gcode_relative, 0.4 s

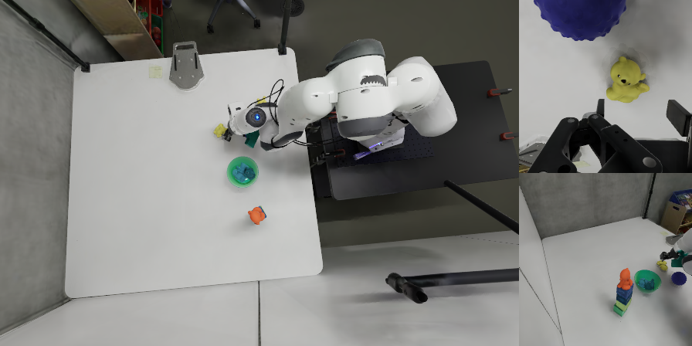R 646 -110 101, 38 -25 -89, 55 84 0, 72. Camera 543 276 1131, -2 -15 -99, -99 12 0

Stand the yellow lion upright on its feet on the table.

G91 G1 X7.0 Y-5.3 Z-35.4 A0.0 B0.2 C5.8 S85.9
